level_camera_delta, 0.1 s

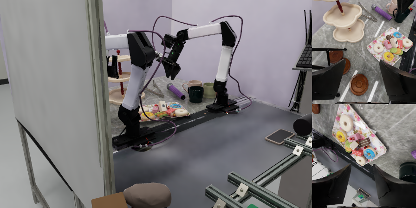R 74 400 1465, -45 86 -22, 46 44 77, 60. L -228 334 1264, 37 34 87, 92 0 -39, 87. Camera 583, 0 36 93, 100 0 0

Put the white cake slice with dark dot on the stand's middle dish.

R489520477482524463493 L500500500
